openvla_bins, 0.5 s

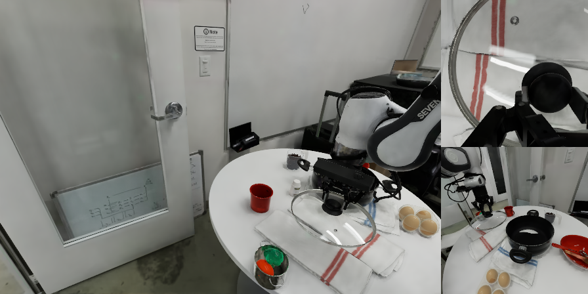R 357 175 671, 0 89 46, -71 -33 62, 45. Camera 612, 1 -89 -46

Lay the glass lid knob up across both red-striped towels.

127 168 148 128 128 128 17
